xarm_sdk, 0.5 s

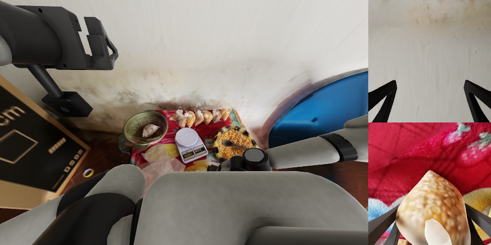R 190 -99 37, -9 2 -100, 35 94 -1, 75. L 319 251 522, 95 1 -33, -1 100 1, 89. Base. Camera 62 60 575, 70 -1 -72, -1 -100 1
right.set_servo_cartesian([190.1, -99.3, 36.9, -179.5, -5.3, 159.5])
right.set_gripper_position(706)
left.set_servo_cartesian([318.9, 250.8, 522.1, 178.7, 71.0, 179.4])
left.set_gripper_position(842)
base.move(0.0, 0.0, 0.0)

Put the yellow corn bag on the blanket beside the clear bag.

right.set_servo_cartesian([191.5, -97.8, 71.8, -180.0, -5.3, 159.9])
right.set_gripper_position(717)
left.set_servo_cartesian([318.9, 250.8, 522.0, 178.5, 71.0, 179.3])
